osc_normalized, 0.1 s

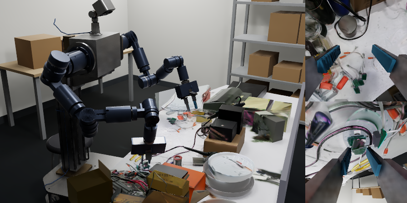R 422 -322 39, -23 33 -91, -87 -49 4, 30. L 523 218 137, 35 -18 -92, -44 -90 0, 63. Camera 950 -1678 884, -32 88 -34, 94 34 0

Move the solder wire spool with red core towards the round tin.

[0.007, 0.000, 0.011, 0.002, -0.004, -0.004, 0.21, 0.000, 0.000, 0.000, 0.000, 0.000, 0.000, -0.36]
